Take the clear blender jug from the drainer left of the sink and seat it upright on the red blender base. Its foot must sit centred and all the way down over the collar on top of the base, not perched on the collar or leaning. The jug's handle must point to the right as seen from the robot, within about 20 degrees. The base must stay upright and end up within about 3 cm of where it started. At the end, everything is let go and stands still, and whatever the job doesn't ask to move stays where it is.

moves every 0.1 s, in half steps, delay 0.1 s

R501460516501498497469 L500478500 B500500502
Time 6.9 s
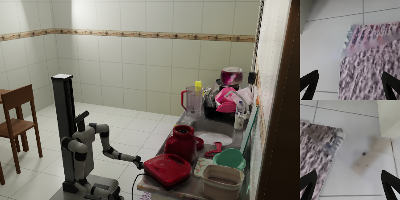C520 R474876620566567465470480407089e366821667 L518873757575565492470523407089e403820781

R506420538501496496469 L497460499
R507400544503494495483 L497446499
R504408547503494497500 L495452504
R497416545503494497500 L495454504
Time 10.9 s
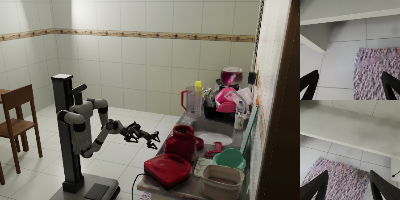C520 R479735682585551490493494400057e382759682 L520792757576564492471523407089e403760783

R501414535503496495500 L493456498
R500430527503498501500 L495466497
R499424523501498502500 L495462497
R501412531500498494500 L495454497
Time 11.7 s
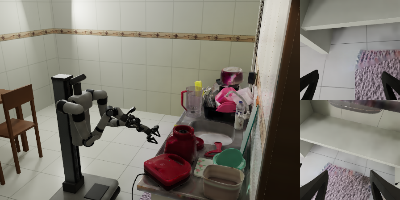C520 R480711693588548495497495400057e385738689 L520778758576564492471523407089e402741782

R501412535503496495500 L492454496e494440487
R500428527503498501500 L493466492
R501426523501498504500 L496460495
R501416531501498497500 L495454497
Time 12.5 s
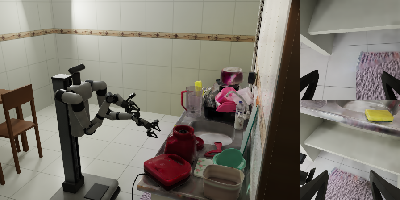C520 R481685705590544500501497400057e387717695 L519763757576565492471523407089e402722780

R499424523501498504500 L497462497
R501414531501498497500 L495454497
R500430525503496501500 L495464497
R501424523501496502500 L496462499
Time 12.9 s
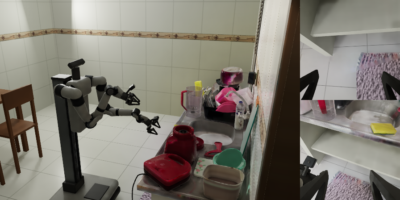C520 R481673710590543502503498400057e388707699 L519757757576564492471523407089e402713780

R500412534501496502500 L495454497
R501394544502496493500 L495442497
R499424523503498501500 L495462497
R500430521501498504500 L496462499
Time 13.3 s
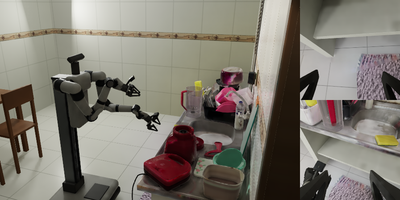C520 R482657717592540506506500400057e390693703 L519747757576564492471523407089e402702779

R502414533501498497500 L496452499
R499428523501496502500 L497462497
R499424523501496502500 L495462497
R498452513 L494476500
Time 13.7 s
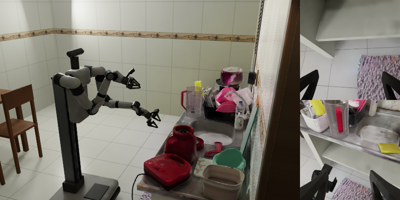C520 R482646722591540507508500400057e391683706 L519741757576565492471522407089e402693779

R498468507 L496486499
R498488501 L493500498e496496495
Re502502506 L495502497e495508497
L492506496e496510499
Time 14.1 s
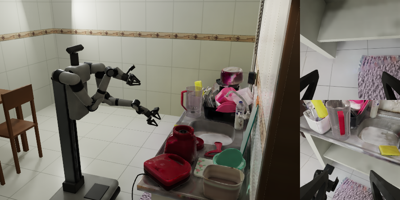C520 R482642723591540508509500400057e391678707 L519738757576564492471523407089e402688778

L494506500e496510501
L496504499e496510501
Le499508503
Le499508503
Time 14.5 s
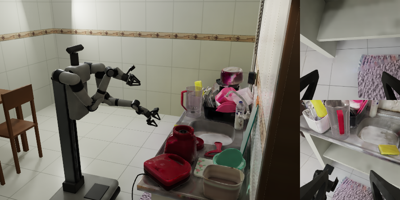C520 R482642723591541508509500400057e391678707 L519739757576565492471523407089e402688778

Le499508503
B503496506
B505492512
B508488516
B510486518
B510485518
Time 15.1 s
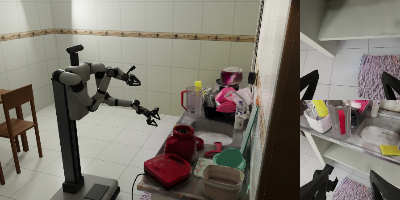C520 R483642724591541510511500401057e392678705 L519739759576565494473523407089e401688776

B510485518
B510485519
B510485518
B511485518
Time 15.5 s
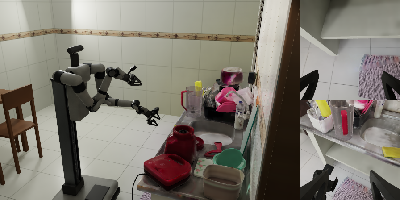C520 R484642724590541513515500401057e395678702 L519739761576565497477523406089e401688774

B511484518
B511484519
B510484519
B510485519
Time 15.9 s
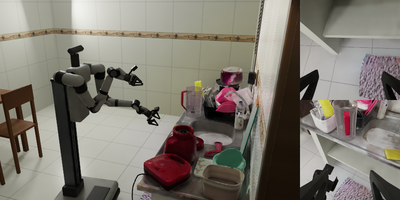C520 R486642724590541517519500402057e398678699 L519739762576565500480523405089e401688771

B510485518
B510485518
B510485518
B510484518
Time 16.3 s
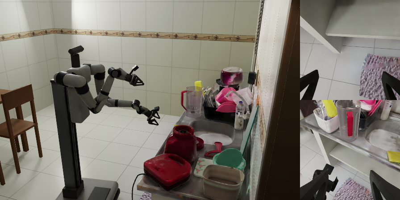C520 R488642725589541520522500403057e400678696 L519739764576565503484523404089e401688768

B510484519
B510484519
B511485519
B511485518
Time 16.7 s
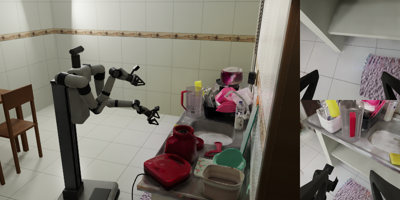C520 R489642726588541524526500404057e403678693 L519739766576565506488523403089e401688765

B511485518
B510485518
B510484519
B510485519
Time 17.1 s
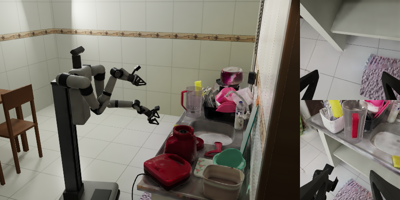C520 R491642726587541527530500405057e406678691 L519739768576565509492523403089e401688762

B510484518
B510485518
B510484518
B510485518
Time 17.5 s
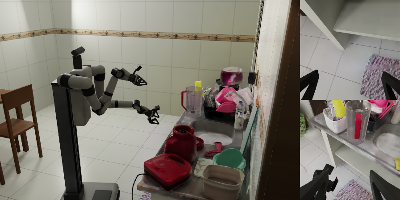C520 R493642727586541531534500406057e409678688 L519739770575565512496523403089e401688760

B510484519
B510485519
B510484519
B510485518
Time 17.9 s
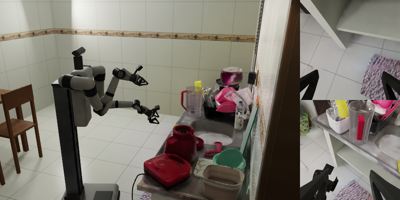C520 R494642728585541534537500407057e412678686 L519739772575565515499523403089e401688757

B510484518
B510485518
B510484518
B510484519
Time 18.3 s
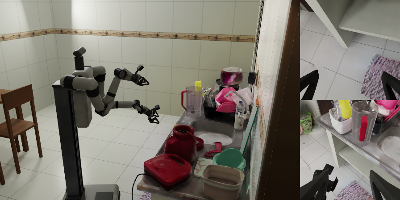C520 R495642729583541537541500409057e415678684 L519739773574565517503523403089e402688754

B510484519
B510485518
B510485518
B510485518
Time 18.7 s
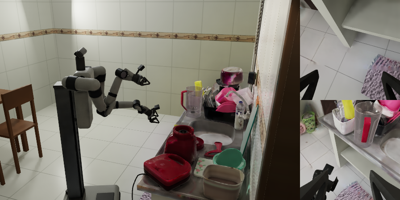C520 R497642730582541541545500410057e419678681 L519739775573565521507523403089e402688751

B510485519
B510484519
B510484519
B510484518
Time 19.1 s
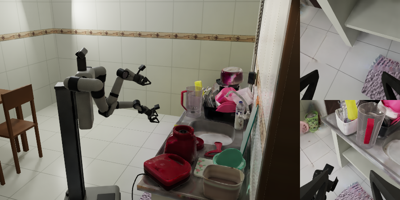C520 R499642731580541544548500412057e422678679 L518739777572565524511523403089e403688749

B510484518
B510485518
B510485518
B510485519
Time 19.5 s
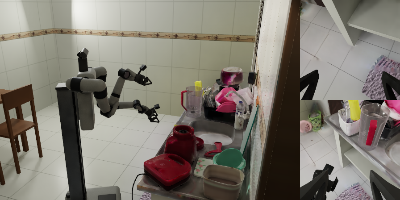C520 R500642732578541547552500414057e426678677 L518739779571565526515523404089e404688746

B510485519
B510484519
B510484518
B510484518
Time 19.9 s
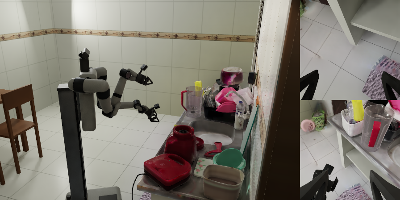C520 R501642733576541550555500416057e429678676 L517739781570565529518523404089e405688743

B510485518
B510485518
B510485518
B507488513
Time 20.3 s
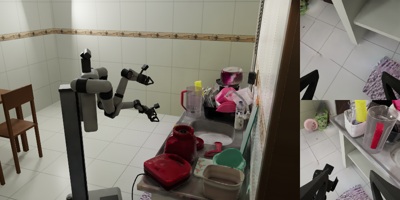C520 R503642735574541553558500419057e433678674 L517739783569565532522523405089e406688741

B504492507
hold
hold
hold
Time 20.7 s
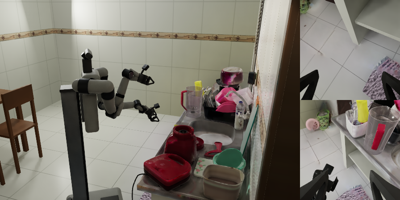C520 R503642735574541554559500419057e434678673 L517739783569565533523523406089e406688739

hold
R514500501502504500500
R527506501
R549510504502508499500
R564514508501512496500
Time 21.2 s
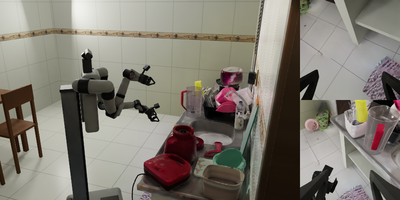C520 R508644735575541552556501417057e435677674 L517739783569565533523523406089e406688739

R578518511501514496500e499488518
R588516510503516495500e497484528
R590518510505516497500
R588524510503516497500
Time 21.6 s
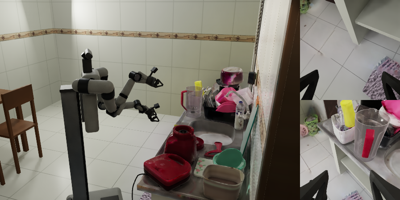C520 R524648737581538544548500412057e436675677 L517739783569565533523523406089e406688739

R590520510503516497500
R590512510503516495500
R582504508501516494500e518460534
R572502508501514494500e519460532
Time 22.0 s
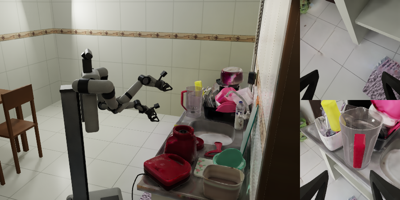C520 R544656738587537533535499406057e440670682 L517739783569565533523523406089e406688739

R555498512503508495500
R544496507503508497500
R530492505501506496500
R522488503
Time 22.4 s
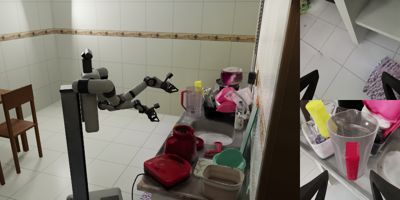C520 R553659739589536528530501405057e442665686 L517739783569565533523523406089e406688739

R512488503
R506488500
R503488503
R503488503
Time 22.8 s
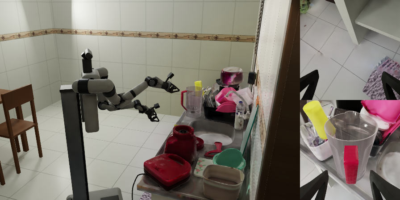C520 R554658739589535528530501405057e443663686 L517739783569565533523523406089e406688739

R502488500
R502490500
R502492500
R502492500
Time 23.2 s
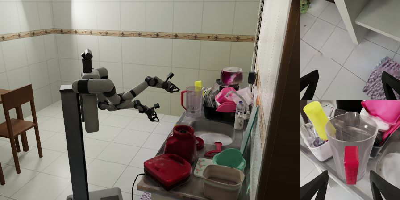C520 R555658739590535528530500405057e443663686 L517739783569565533523523406089e406688739

R502494500
hold
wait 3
R516506504
R529512507
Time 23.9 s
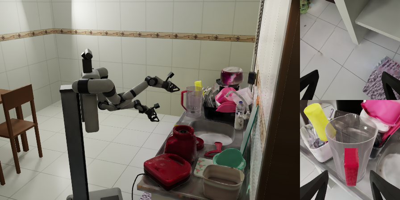C520 R556658740590534528530501405057e445661686 L517739783569565533523523406089e406688739

R545518511500502500500
R551516517
R542508515
R532496514
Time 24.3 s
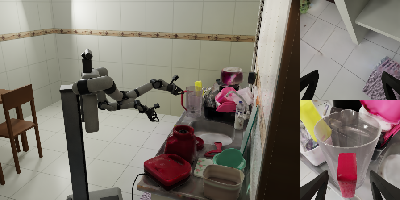C520 R566664741590535527529500404057e450655687 L517739783569565533523523406089e406688739

R522494510
R513496505
R507498504
R504500501e516488487
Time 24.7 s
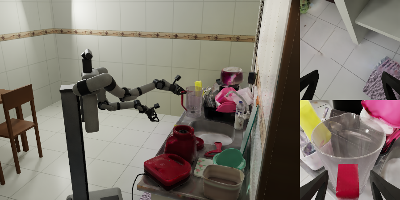C520 R569664743590534527529500404057e454651686 L517739783569565533523523406089e406688739

Re514492487
R503498495
hold
hold
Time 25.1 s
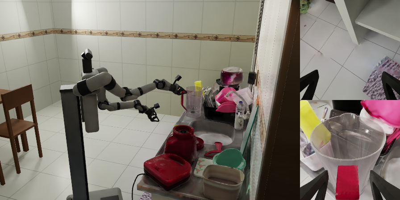C520 R570664743590534527529500404057e456650685 L517739783569565533523523406089e406688739

R500500498500502500460
R501500496500502500460
R500500500500500500460
R500500498500500502475
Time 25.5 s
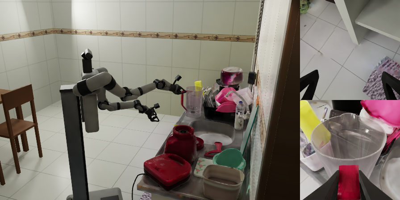C520 R570664743590534527528500404026e456650685 L517739783569565533523523406089e406688739

R500500498500500502475
R500498500500500500475
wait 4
R500488500
R500478500
R498458500
R500438502
